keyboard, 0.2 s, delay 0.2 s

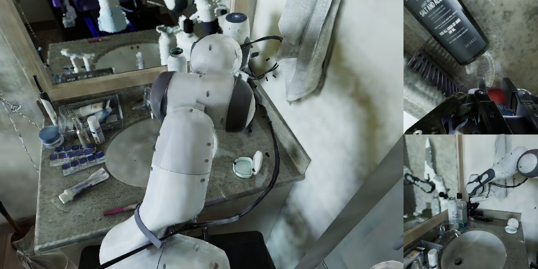R 147 778 947, 10 98 18, -90 1 44, 26. Camera 853, 1 75 66, 100 -1 0

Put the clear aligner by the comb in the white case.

> d1 w5 q1
